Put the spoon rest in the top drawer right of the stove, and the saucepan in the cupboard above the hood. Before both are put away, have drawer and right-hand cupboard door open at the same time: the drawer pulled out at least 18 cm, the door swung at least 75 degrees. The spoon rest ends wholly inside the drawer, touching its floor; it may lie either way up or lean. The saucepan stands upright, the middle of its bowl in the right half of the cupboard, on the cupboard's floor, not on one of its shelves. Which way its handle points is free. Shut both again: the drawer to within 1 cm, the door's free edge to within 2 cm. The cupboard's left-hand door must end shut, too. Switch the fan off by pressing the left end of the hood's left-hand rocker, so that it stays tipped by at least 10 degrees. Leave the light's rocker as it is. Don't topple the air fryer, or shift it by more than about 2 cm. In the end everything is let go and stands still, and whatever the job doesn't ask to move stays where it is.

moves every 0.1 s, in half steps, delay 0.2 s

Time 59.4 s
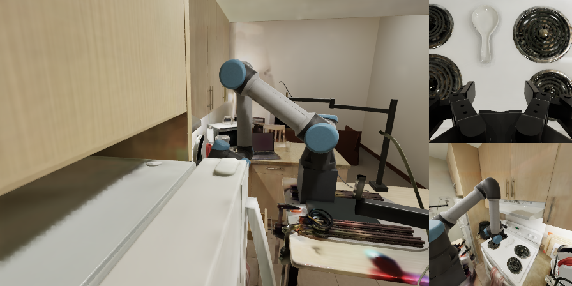C515 R473652532465593506517500599061

R344674480496498475508
R344672480496498475507
R358678481496498478506
R370682482497498480505
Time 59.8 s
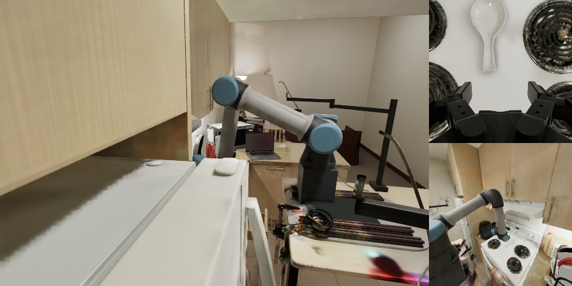C515 R456669531474596504516500599069

R394680482498498486500
R414676482499498492500
R440648484
R459620485
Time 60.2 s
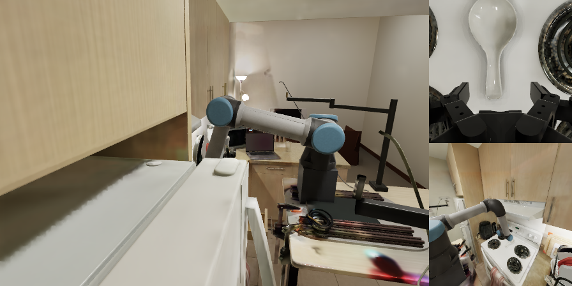C515 R440690530481598503515500599075

R477582488
R490552490
R496530492
R500518493
